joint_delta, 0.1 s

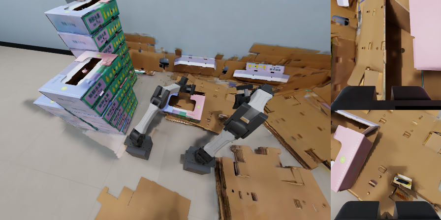R joints -34 108 98 -60 -28 -51, 369 -407 331, 52 22 -83, 38 -93 -1, 0. L joints -23 154 126 -12 14 76, 634 -46 190, 60 -51 -61, -70 4 -71, 1. Camera -177 -25 959, 55 13 -83, 24 -97 0

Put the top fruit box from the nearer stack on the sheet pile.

L507585582455525491513
